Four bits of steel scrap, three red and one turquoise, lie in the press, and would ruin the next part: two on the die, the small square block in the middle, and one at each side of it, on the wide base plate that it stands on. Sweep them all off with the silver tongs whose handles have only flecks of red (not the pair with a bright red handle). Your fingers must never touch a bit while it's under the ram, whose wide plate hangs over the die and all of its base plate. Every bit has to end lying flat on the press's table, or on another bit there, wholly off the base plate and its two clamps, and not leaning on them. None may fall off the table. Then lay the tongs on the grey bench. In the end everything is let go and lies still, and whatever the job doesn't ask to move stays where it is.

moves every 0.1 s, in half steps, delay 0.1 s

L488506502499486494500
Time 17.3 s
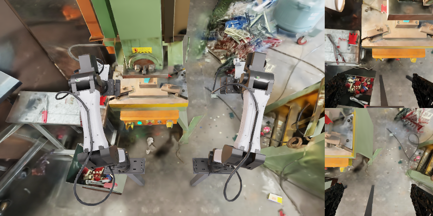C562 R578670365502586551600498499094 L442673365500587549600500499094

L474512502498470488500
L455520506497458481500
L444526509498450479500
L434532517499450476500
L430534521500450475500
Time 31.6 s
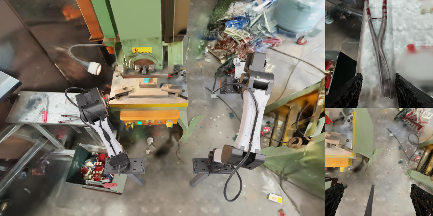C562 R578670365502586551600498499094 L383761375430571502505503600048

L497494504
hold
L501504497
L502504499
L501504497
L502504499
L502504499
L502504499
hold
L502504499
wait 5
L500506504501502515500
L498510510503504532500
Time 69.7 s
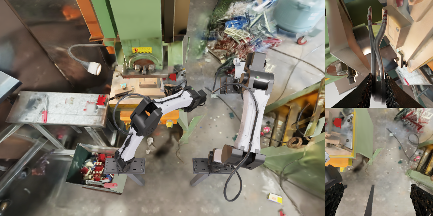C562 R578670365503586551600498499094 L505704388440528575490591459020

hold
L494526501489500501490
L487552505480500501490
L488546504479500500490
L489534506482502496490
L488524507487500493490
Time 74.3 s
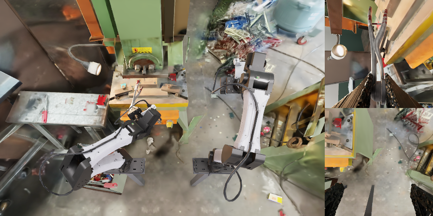C562 R578670365503586551600498499094 L460709361460544580539588472020

L479468541516498462490
L469456548520496460490
L463454554521496464490
L466456559522498465490
L468456564523500467490
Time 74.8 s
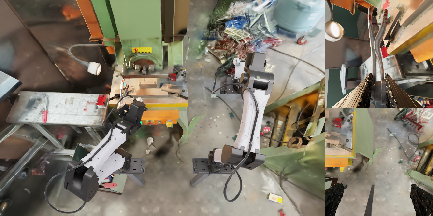C562 R578670365503586551600498499094 L445710364451550572552583478020

L492452561526508473490
L500452559527510474490
L501450554530510475490
L496448552531506477490
L497448549532506479490
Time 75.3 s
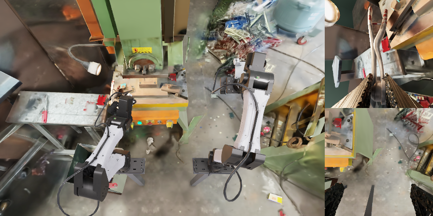C562 R578670365503586551600498499094 L435711366448555566559578481020

L505446552533510480490
L507446551532510483490
L509444552533512485490
L509442552533512485490
L509442552534512484490
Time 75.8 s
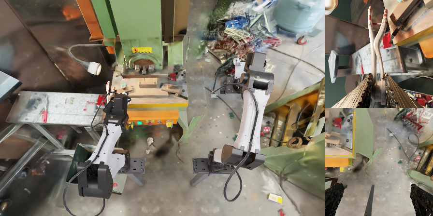C562 R578670365503586551600498499094 L431712366447557563563576483020

L508440553535510486490
L512440552534512487490
L518440551535514488490
L521440552535514488490
L523440551536516490490
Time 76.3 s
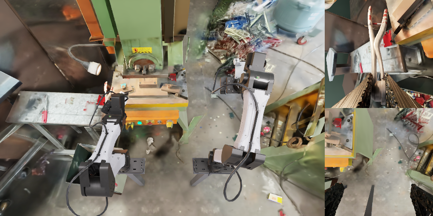C562 R578670365503586551600498499094 L429712366447558561564575484020

L522440550536514490490
L522440550536514490490
L520442546534514491490
L516448539529510491490
L512456532526508493490
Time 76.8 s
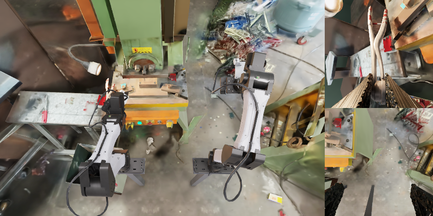C562 R578670365503586551600498499094 L431709370451556567566574487020

L509464525520504496490
L504476516515502499490
L501486511509500500490
L500492504
hold
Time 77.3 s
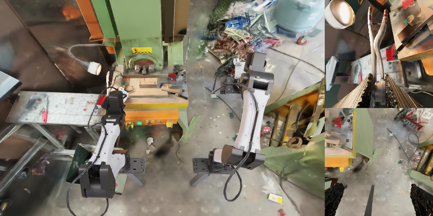C562 R578670365503586551600498499094 L432705373454550573567574492020

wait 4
L495526498499496494490
L489548497498490488490
L479558502500486484490
L472572508500482479490
L466580513502478474490
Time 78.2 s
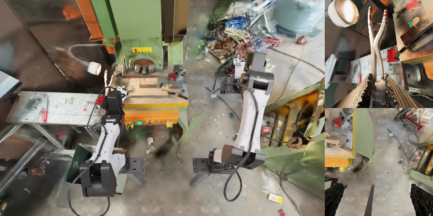C562 R578670365503586551600498499094 L429708374452550572570571498020

L462578518505476470490
L457578518510474468490
L456580519513474466490
L452584516515474465490
L449586516517474464490
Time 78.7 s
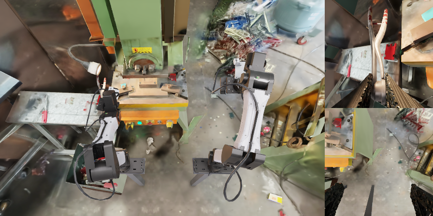C562 R578670365503586551600498499094 L418719378448555565580558515020

L448586512520474465490
L449584511522474465490
L467566506517482473490
L468564503518484475490
L462566502522484473490
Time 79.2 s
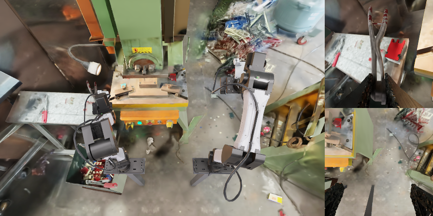C562 R578670365503586551600498499094 L407730380446556562584543534020

L469564496516486475490
L466572491515486474490
L462570493520484474490
L471562493517488477490
L467566488519486476490
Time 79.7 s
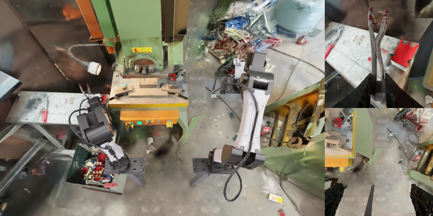C562 R578670365503586551600498499094 L396741380445557561583528549020

L461560491525488475490
L470554491522490477490
L463554490523488479490
L457544496527488483490
L462536500526490486490
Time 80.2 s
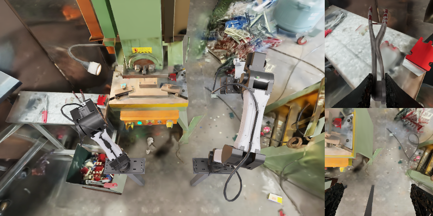C562 R578670365503586551600498499094 L385751377444555562578511561020

L476552497513492491490
L496564502505498497490
L508574502500502496490
L515576494496502493490
L514556492496504493490
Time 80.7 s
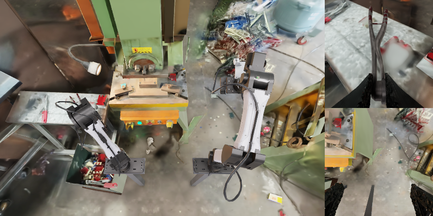C562 R578670365503586551600498499094 L383762376443556560576509564020

L512542496499504494490
L512530498500506496524
L513526495497506495524
L516526492497504495519
L521538484493504490500
